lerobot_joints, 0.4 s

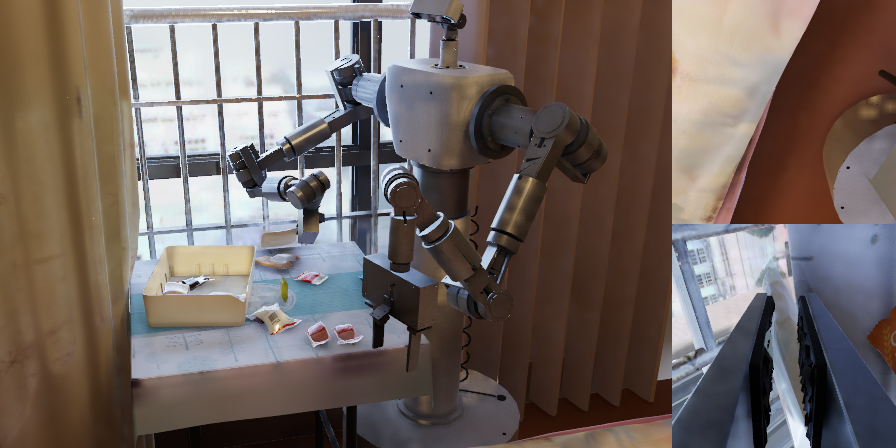R joints 157 -82 -165 -103 92 149 -49, 212 -364 85, -22 -70 -68, 37 59 -72, 8. L joints -125 -84 107 -110 -23 140 -30, 487 422 136, 2 -2 -100, 1 -100 2, 94. Camera 1296 1410 860, -53 -78 -34, -83 56 0
{"right_j1.pos": 156.6, "right_j2.pos": -82.0, "right_j3.pos": -165.4, "right_j4.pos": -102.6, "right_j5.pos": 92.1, "right_j6.pos": 148.7, "right_j7.pos": -48.8, "right_grip.pos": 9, "left_j1.pos": -125.2, "left_j2.pos": -84.4, "left_j3.pos": 106.8, "left_j4.pos": -110.3, "left_j5.pos": -22.8, "left_j6.pos": 139.6, "left_j7.pos": -29.7, "left_grip.pos": 100}

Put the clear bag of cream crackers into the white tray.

{"right_j1.pos": 157.2, "right_j2.pos": -81.9, "right_j3.pos": -165.4, "right_j4.pos": -105.6, "right_j5.pos": 94.0, "right_j6.pos": 148.7, "right_j7.pos": -46.3, "right_grip.pos": 5, "left_j1.pos": -125.2, "left_j2.pos": -84.4, "left_j3.pos": 106.8, "left_j4.pos": -110.3, "left_j5.pos": -22.8, "left_j6.pos": 139.6, "left_j7.pos": -29.7, "left_grip.pos": 100}
